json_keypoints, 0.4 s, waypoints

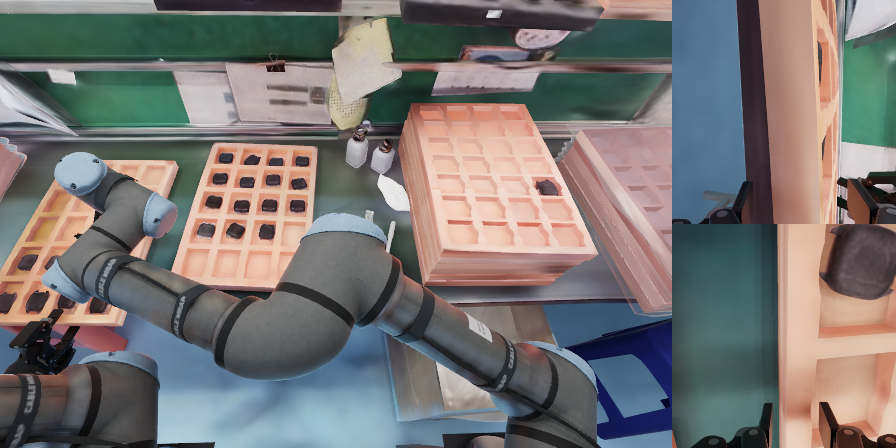R 558 473 48, 26 16 -95, 3 98 17, 36. L 322 601 17, 97 -4 -25, 25 0 97, 66. Camera 83 1 774, 54 -3 -84, -3 -100 2
{"right": {"points": [526.5, 454.2, 161.8, 557.2, 445.7, 42.8, 559.0, 500.5, 52.3]}, "left": {"points": [205.6, 605.5, 46.4, 332.5, 600.7, 58.3, 311.0, 600.5, -25.2]}}

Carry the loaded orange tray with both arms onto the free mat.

{"right": {"points": [520.0, 451.5, 181.2, 550.7, 443.0, 62.2, 552.4, 497.7, 71.7]}, "left": {"points": [186.9, 607.0, 51.9, 313.8, 602.1, 63.7, 292.2, 602.4, -19.8]}}
